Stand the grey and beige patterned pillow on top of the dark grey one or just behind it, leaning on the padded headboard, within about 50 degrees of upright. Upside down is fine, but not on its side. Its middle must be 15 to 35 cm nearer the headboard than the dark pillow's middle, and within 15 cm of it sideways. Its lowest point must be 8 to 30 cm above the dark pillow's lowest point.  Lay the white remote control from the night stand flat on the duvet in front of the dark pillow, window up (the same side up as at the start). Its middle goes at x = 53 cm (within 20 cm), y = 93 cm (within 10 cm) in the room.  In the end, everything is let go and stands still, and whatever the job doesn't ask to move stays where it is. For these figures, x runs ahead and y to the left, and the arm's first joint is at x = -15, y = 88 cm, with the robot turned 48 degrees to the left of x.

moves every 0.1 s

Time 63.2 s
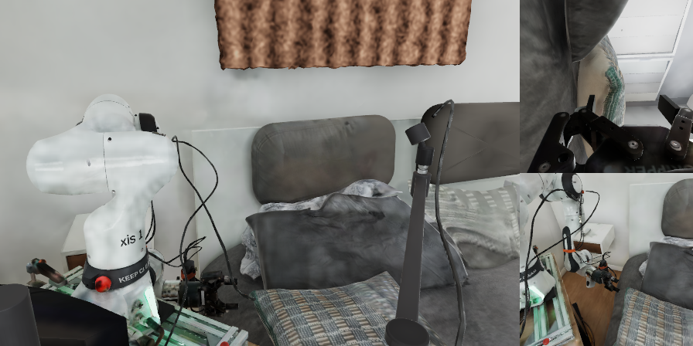C519 R486680482600500502500400496089e405560491

R504526495
R503520497
R501509499
R500502500
hold
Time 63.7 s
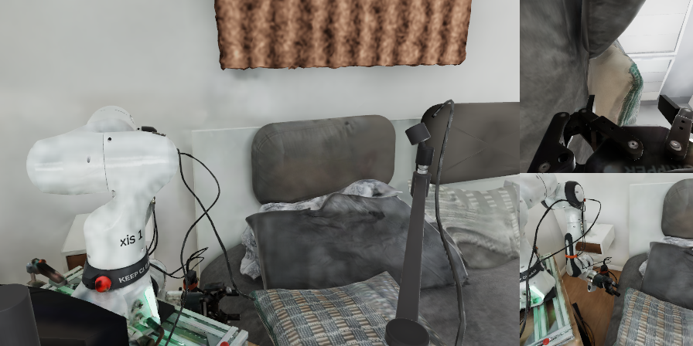C519 R487687481600500502500400496089e406568490

R500498499
hold
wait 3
R509500500499497500500
R518500499499495500500
R526501499500488500500
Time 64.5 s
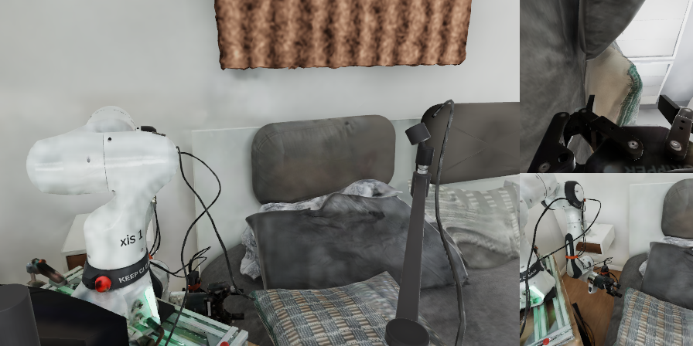C519 R492686481600500507500400497089e406569490

R528502499501483500500
R525502499500480500500
R522502500500482500500
R513502501500489501500e504510498
R512502500500493501500e511507501
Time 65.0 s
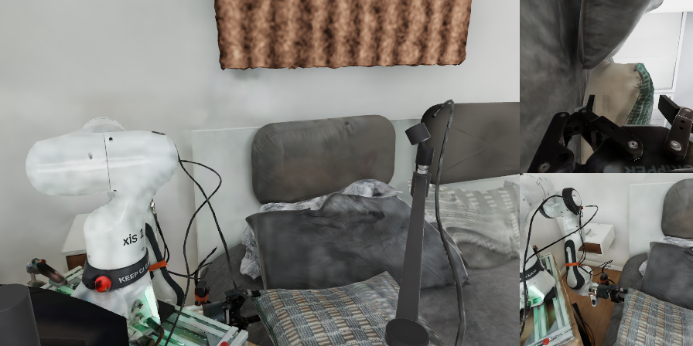C519 R502686481594499534500400497089e402577487

R513501501501493500500
R514502500500493500500
R510503499500493500500
R505501502500495500500e510504501
R507501501500497500500e516501504
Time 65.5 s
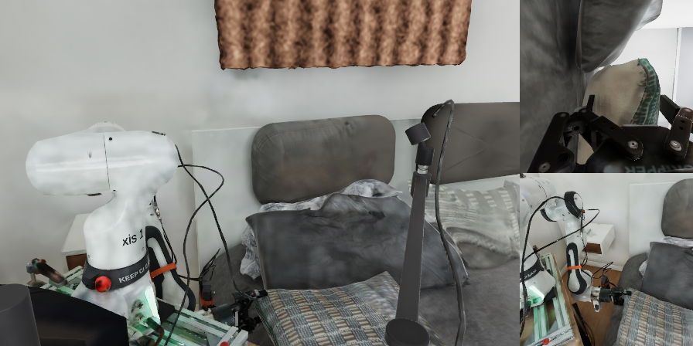C519 R507686481590498544500400497089e405580486

R509502498
R509502500500499501500
R505502501
R503502500e509501502
R502502500e510500502
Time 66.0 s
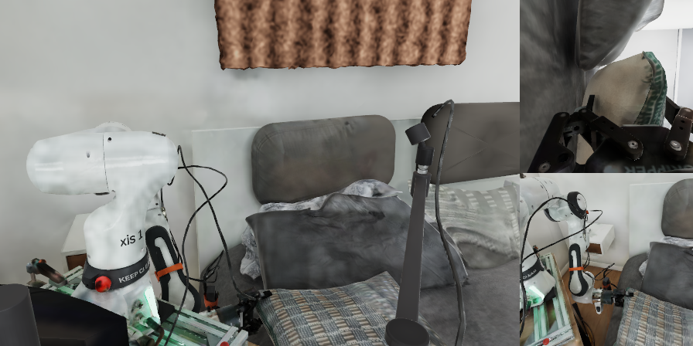C519 R510686481589499545500400497089e409580488

R502501500
R501501500
hold
hold
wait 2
R500501500500499500460
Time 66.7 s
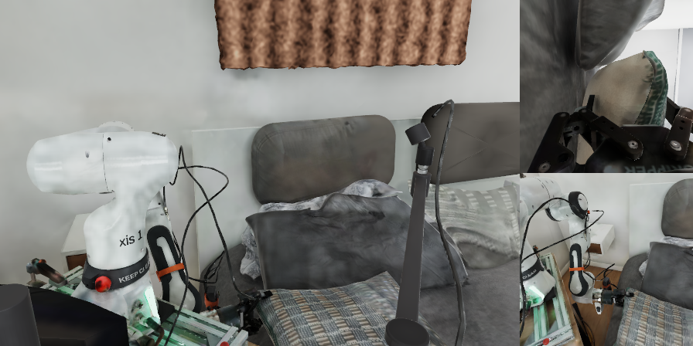C519 R511686481589499545500400497087e411580488

R500501500500499500460
R500501500501500500460
R500501500501500501460
R500501500500500500460
R500500499500500500460
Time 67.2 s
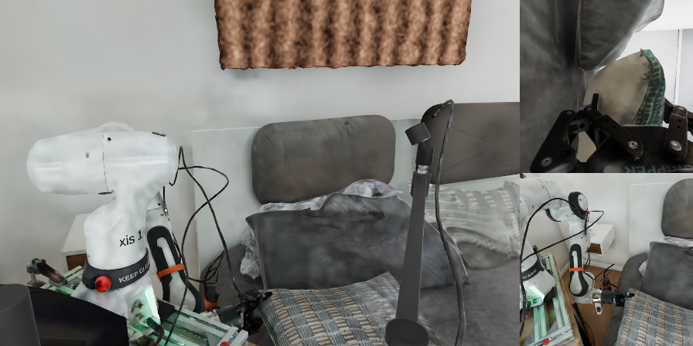C519 R511686481589499545501400496080e411580488

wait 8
R501496500501500502490
R501491501502501503490
R503483503503501506490
R504479505503501507490e511465512
R505472506503501509490e513455512
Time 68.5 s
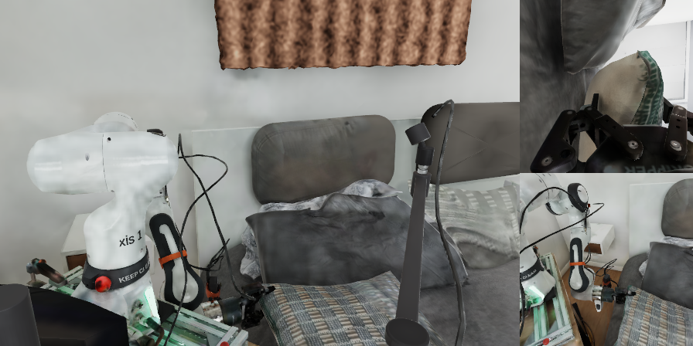C519 R512680481590505544509401492079e412570491

R505469507504502510490
R507464509504502510490
R506462510504501510490
R507461509505501510490
R509460509505502509490
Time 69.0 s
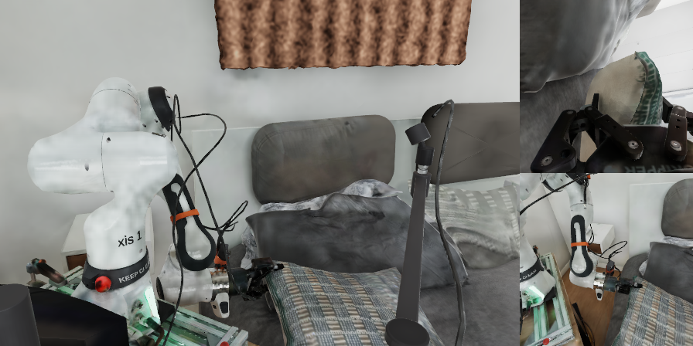C519 R516664484590516541525404484078e417546494

R510461510505502508490
R510461510506502507490
R509464507506502505490
R508468506505503503490
R507475506504502501490
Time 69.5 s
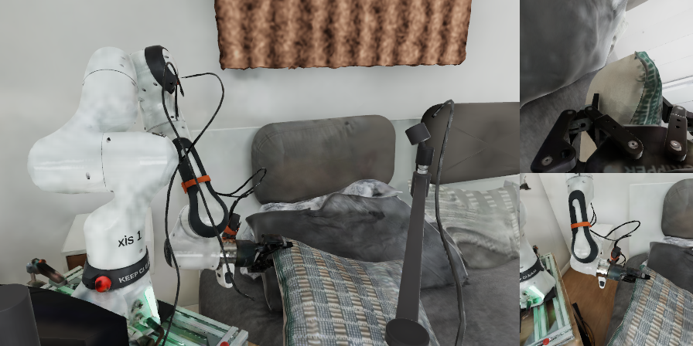C519 R521646488590524537536411471078e421521488

R506478506503502501490
R503486503
R501492502
R500496502
R500496502
R501496502
R501496502
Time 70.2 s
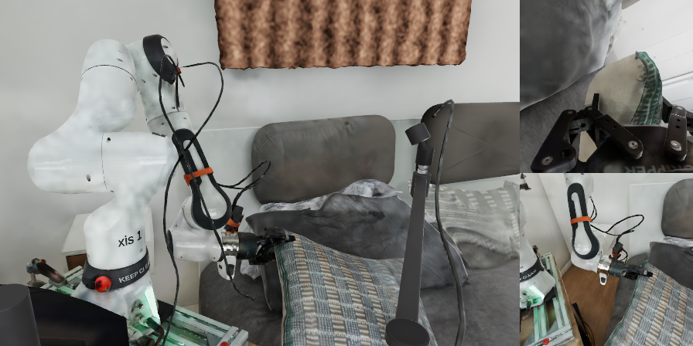C519 R523642489590525536537412469078e423516486

R500496501
R500497500
R500498500
hold
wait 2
R502495501501501500490
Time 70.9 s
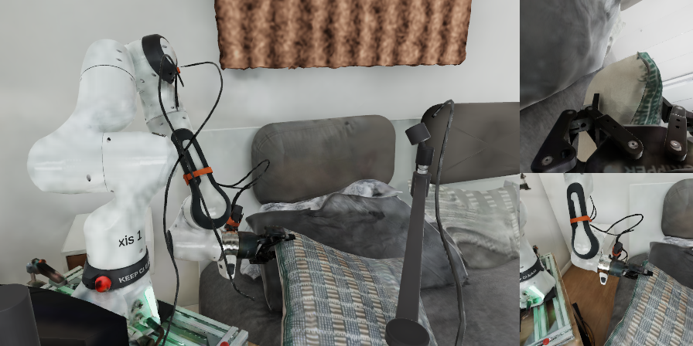C519 R523641489590524537536412469078e422516485

R503492502502501501490
R506486503504503502490
R508483503505503503490
R511478504507505503490
R512476505509506504490
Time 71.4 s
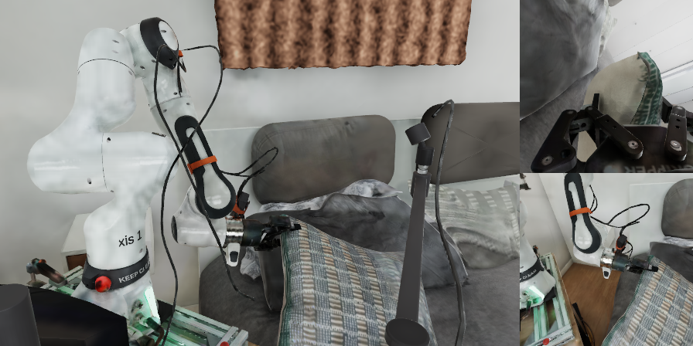C519 R527632491592523532536417458077e426506479

R514474506510508503490
R514473506510508503490
R514474505510508502490
R514474505511508502490
R514475505511509501490
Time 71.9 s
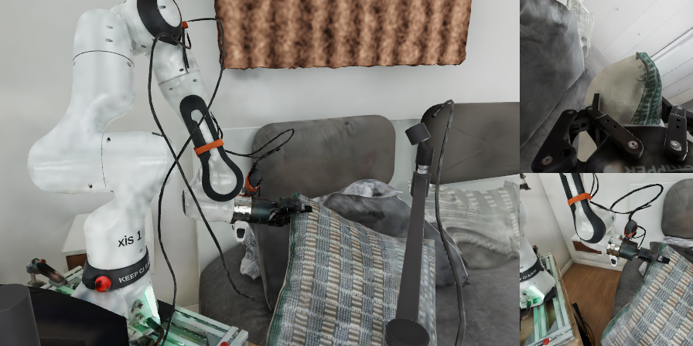C519 R535617493595521521530428437077e431493468

R514476505510509501490
R514478505510509501490
R515478504510508501490
R515478505510509500490
R515478505510509500490
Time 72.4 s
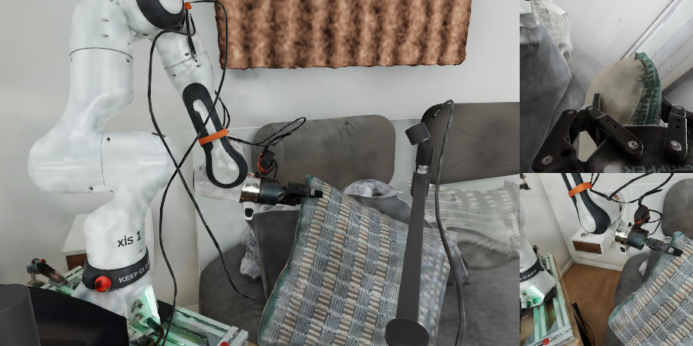C519 R543604494598519508518441421077e436486459

R514479506510509500490
R515479504510509500490
R516478504510509500490
R516478505509509500490
R516478505509509500490
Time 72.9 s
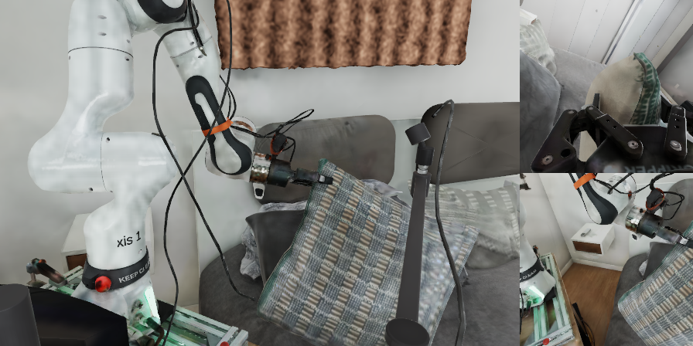C519 R551593494598519493502456410076e438483453

R516478505509510500490
R516479504509510500490
R517479504509510500490
R517480504509509500490
R518480504509509501490
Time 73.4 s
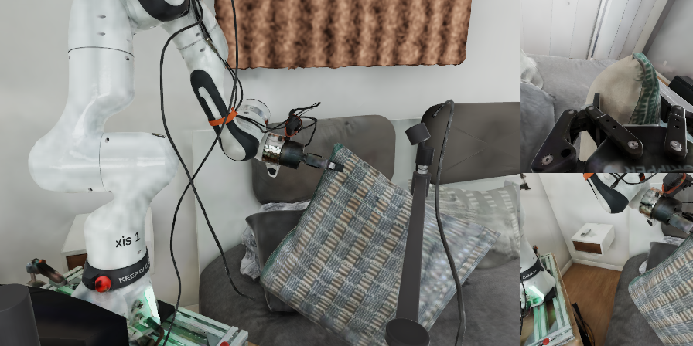C519 R559583494595522477484471406076e440482451

R518481504510509501490
R518481504510509501490
R518482505511505502490
R519482505511502503490
R519480504513500504490
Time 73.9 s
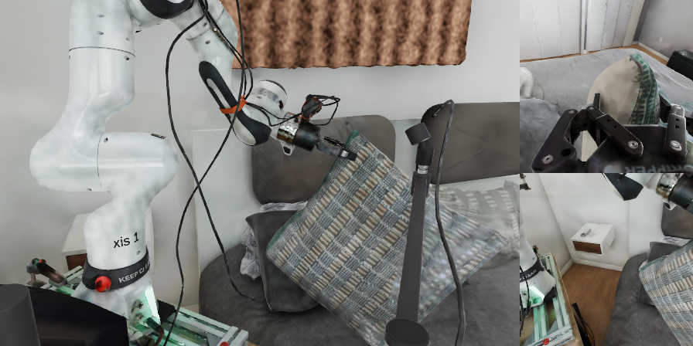C519 R568574494590532470473487405075e443480447

R518478504514499504490
R516477506510498502490
R516477505506499501490
R518474507502499499490
R520469512501498499490
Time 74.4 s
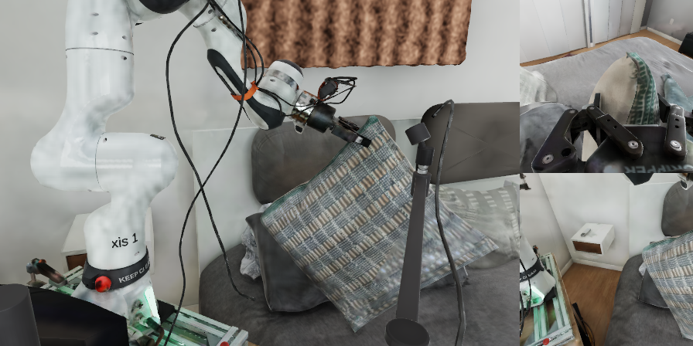C519 R575564494588540475474497403075e446478440

R525463514501496498490
R528461516501494498490
R529459520502493497490
R529459521501493497490
R527459525501492497490
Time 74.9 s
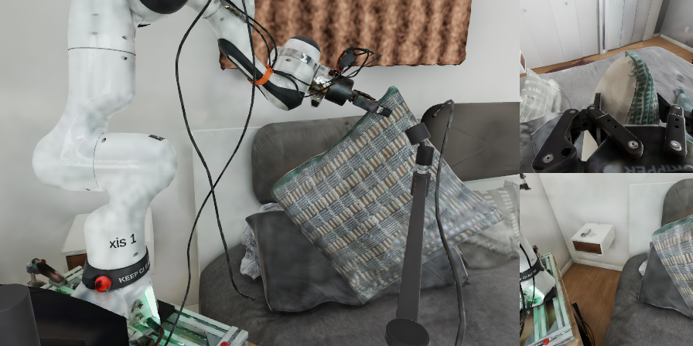C519 R589544503591538485484499401074e448479440

R527459525501491497490
R526459525502490497490
R526460526502490496490
R524460528502490496490
R523460530502491497490
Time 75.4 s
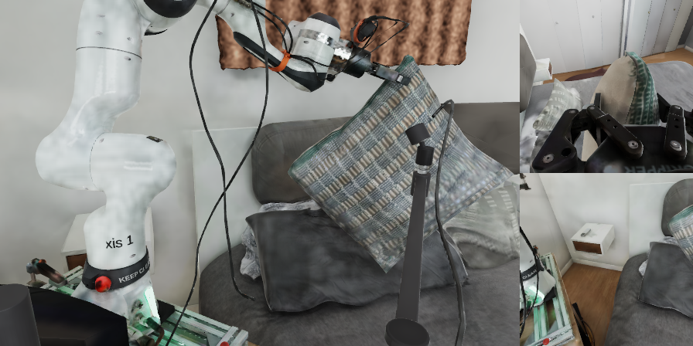C519 R601524514594534501501501400074e452481445

R521460532502490497490
R521460533502490497490
R519463536502490497490
R517463537502491497490
R513465541503491497490
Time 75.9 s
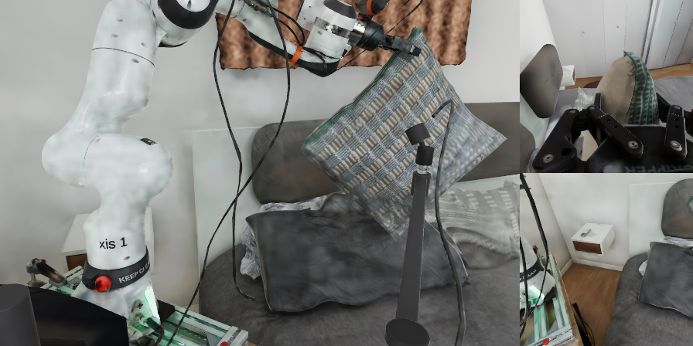C519 R609506531594531517517504401074e459487451

R511467543503491497490
R508474541502493498490
R506480538502495498490
R503485530502496498490
R501486530502496498490
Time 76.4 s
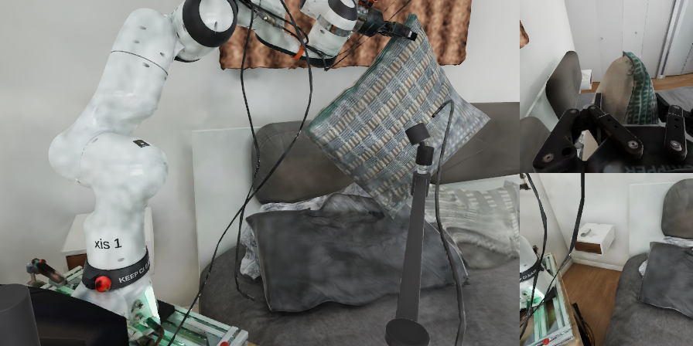C519 R611497548592528527527506404072e467495456

R500488531501497498490
R499490528501498499460
R498492525502498499460
R499492520502498498460
R499493519501499498460
